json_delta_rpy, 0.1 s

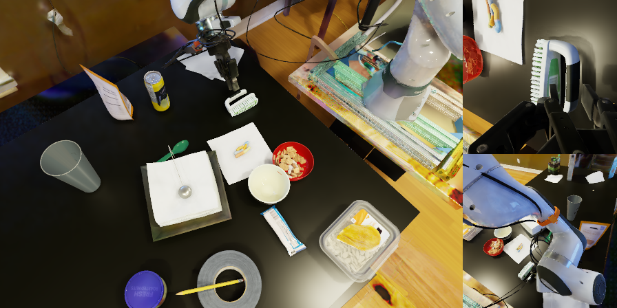R 294 -380 52, 13 65 -75, -17 -73 -66, 31. Camera 733 93 825, -31 -33 -89, -74 67 0

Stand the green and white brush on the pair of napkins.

{"arm": {"position": {"x": 0.7, "y": 2.1, "z": -2.6}, "rotation": {"roll": -0.1, "pitch": -0.1, "yaw": 0.2}}}
